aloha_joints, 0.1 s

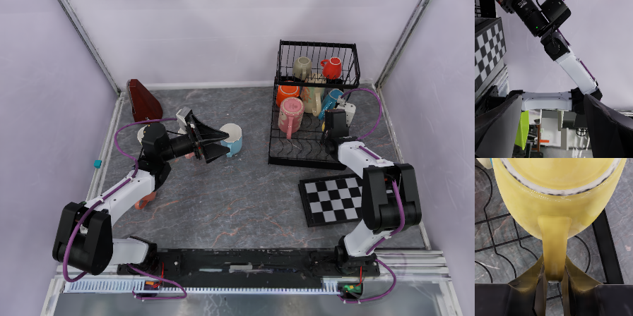R joints 6 95 54 -3 20 18, 418 -309 86, 71 -27 -65, -35 -94 0, 13. L joints -18 76 41 31 49 -89, 287 53 277, 38 -92 -4, 5 -2 100, 65. Camera -154 -20 965, 49 5 -87, 1 -100 -5
[-0.317, 1.333, 0.720, 0.546, 0.859, -1.545, 0.74, 0.099, 1.651, 0.944, -0.055, 0.347, 0.309, 0.15]

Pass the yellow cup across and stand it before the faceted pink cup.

[-0.317, 1.333, 0.720, 0.546, 0.859, -1.545, 0.75, 0.124, 1.335, 0.889, -0.247, 0.157, 0.513, 0.00]
